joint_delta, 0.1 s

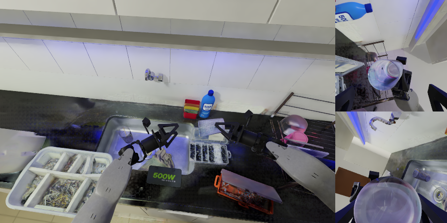R joints -5 -54 36 101 -102 -18 26, 518 -149 234, 50 86 -5, 36 -26 -90, 63. L joints -7 22 -18 -100 92 38 18, 502 28 227, 49 -87 10, -20 0 98, 89. Torso joints -45. Base. Head 0 54. Camera 160 59 820, 59 0 -80, 0 -100 0

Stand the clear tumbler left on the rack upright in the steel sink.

R496541513470507507560489 L500500500500500500500501 B500500500 E500501
